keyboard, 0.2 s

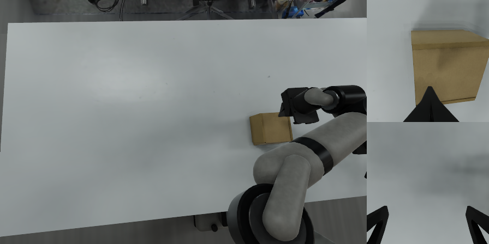R 568 527 5, 0 100 2, -100 0 -6, 89. L 358 509 90, 1 99 -16, 7 -16 -98, 0. Camera 624, 7 99 13, 100 -7 0

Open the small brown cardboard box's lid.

R> x1 L> a1 f3 w1
